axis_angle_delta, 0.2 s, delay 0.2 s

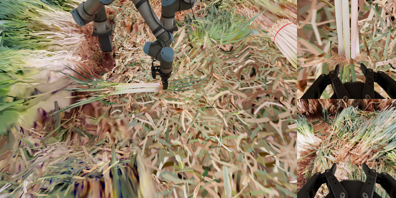R 374 -342 623, 49 -1 -87, -1 -100 0, 87. L -559 -170 55, 17 1 -98, 98 -1 17, 74. Camera -1323 -6 873, 62 -4 -79, -9 -100 -2

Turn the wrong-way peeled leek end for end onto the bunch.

left position: 0.1 0.1 -0.6; gripper: 7.4
